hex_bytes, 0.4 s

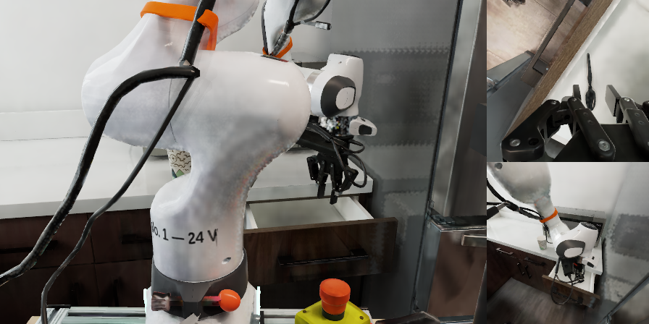R 208 433 936, -5 100 0, -66 -3 75, 36. Camera 443, 0 34 94, 100 1 0

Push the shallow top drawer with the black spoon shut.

A826288476E598FB8A9AB
